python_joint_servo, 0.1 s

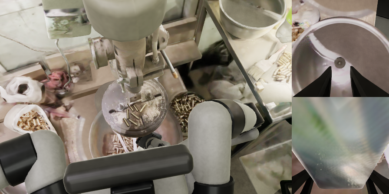R joints -29 38 -107 -100 -64 54 -36, 234 -91 84, 42 -1 -91, 61 74 28, 71. L joints -12 102 -58 -104 18 -21 -28, 222 381 204, 14 -44 -89, -96 -30 -1, 27. Camera -78 -10 1203, 42 -8 -91, -19 -98 0
right.servo_j([-0.507, 0.662, -1.868, -1.749, -1.120, 0.936, -0.632])
right.gripper.move(0.071)
left.servo_j([-0.207, 1.778, -1.008, -1.816, 0.319, -0.372, -0.488])
left.gripper.move(0.027)

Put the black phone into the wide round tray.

right.servo_j([-0.491, 0.658, -1.857, -1.729, -1.116, 0.926, -0.617])
right.gripper.move(0.036)
left.gripper.move(0.028)
